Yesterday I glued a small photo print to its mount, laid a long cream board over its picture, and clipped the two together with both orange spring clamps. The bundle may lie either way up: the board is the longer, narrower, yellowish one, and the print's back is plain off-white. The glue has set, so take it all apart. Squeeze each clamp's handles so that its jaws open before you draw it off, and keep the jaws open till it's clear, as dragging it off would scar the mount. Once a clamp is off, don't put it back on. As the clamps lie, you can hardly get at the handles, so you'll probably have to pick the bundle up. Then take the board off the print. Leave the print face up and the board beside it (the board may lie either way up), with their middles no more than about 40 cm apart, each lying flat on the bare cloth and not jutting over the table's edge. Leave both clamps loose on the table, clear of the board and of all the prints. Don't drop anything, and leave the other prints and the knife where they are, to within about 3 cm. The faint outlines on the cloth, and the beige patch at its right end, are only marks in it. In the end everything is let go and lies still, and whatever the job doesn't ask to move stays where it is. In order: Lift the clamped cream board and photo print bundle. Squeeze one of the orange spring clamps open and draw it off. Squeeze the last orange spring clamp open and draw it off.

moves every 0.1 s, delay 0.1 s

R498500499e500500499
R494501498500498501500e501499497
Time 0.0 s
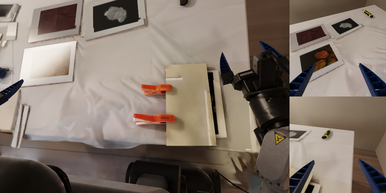C569 R533643320481526595598498520102e524637192 L351618307537557573590499456102e335613202

R487502495500496502500e502498494
R481505491500494502500e502496490
R475506488500493503500e502494486
R470505485499492504500e503493484
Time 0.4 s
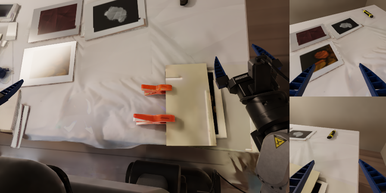C569 R526644317473524593596502528102e525635188 L351618307537557573590499456102e335613202

R465505481499490506500e504491482
R461505477500489507500e504489479
R460506473499490509500e503487476
R459505469498490511500e503485475
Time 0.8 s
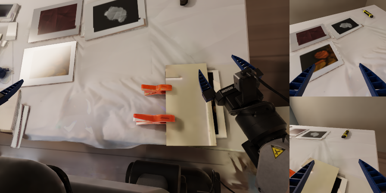C569 R511645308457521588590512541102e526631180 L351618307537557573590499456102e335613202

R459502467498491512500e503483474
R460501465497492513500e503481473
R461499463497493515500e503479473
R465497462496494517500e502477473
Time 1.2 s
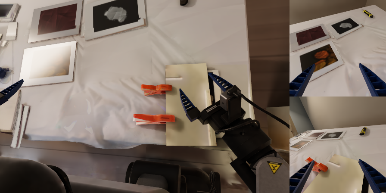C569 R495644294444513582581530551102e528624170 L351618307537557573590499456102e335613202

R469496462494496519500e502475474
R474494463493499519500e502473474
R478494465492501519500e501471475
R482495467491502520500e500470477
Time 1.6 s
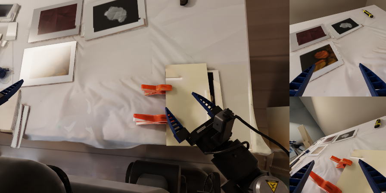C569 R485640279440504580568555549102e529614160 L351618307537557573590499456102e335613202

R487496469489504520500e500470479
R492499471488507520500e500468480
R495501473487508519500e500467482
R497505474485509518500e500468485
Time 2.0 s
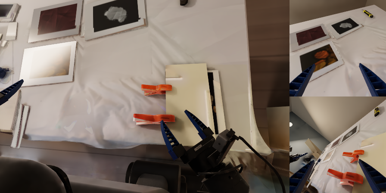C569 R482639268447500585552579532102e529602153 L351618307537557573590499456102e335613202

R499506476484510517500e499468487
R500510476484510516500e499469489
R502512476484510515500e499470491
R502514476483510514500e499471493
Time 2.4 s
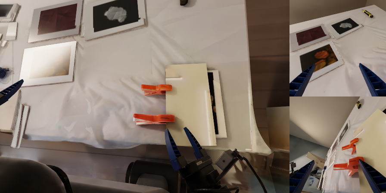C569 R484642259459510591535593506102e529590148 L351618307537557573590499456102e335613202

R501514476483510512500e499472494
R500514476484509511500e499475496
R499514477486508510500e499478497
R499513479487507508500e499481498
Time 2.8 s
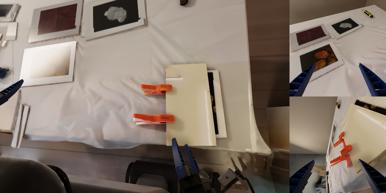C569 R485647251468523592522596483102e529581146 L351618307537557573590499456102e335613202

R498511482489506507500e500483499
R498508485491504506500e500487499
R498506488493503504500e500490500
R499503493496502502500e500493500
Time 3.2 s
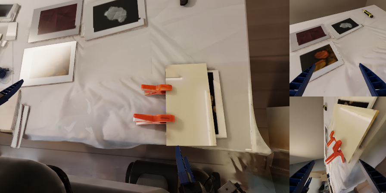C569 R485651244474535590511594467102e529575146 L351618307537557573590499456102e335613202

R499501497e500497500
hold
hold
hold
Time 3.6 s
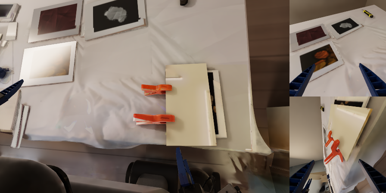C569 R485651244474536590510593466102e529574146 L351618307537557573590499456102e335613202

hold
R499507502500500500460
R498515504500500500460
R498519505500500500460
R498519506500500500473
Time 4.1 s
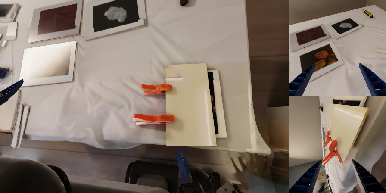C569 R484656245474536590510593466057e528579146 L351618307537557573590499456102e335613202

R498519506500500500485
R498519506500500500495
R498520509
R497521513
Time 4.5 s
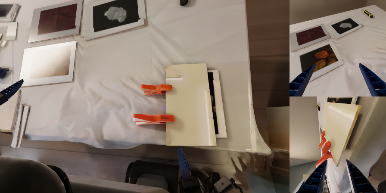C569 R484664247474536589511593466043e526587146 L351618307537557573590499456102e335613202

R495513519
R494505522
R494499521
R497498514
